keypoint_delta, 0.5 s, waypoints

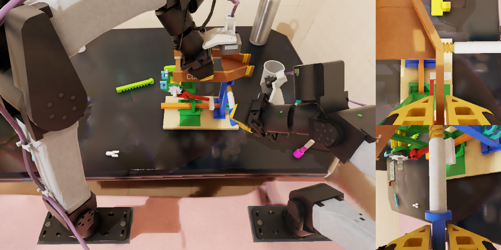R 117 388 293, -66 58 47, 64 77 -4, 10. L 54 343 396, 49 87 1, 0 1 -100, 6. Camera 547, 0 82 57, 100 0 0

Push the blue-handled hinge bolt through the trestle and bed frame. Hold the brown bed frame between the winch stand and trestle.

R500491497508507501495492502 L501500500499500506498500494
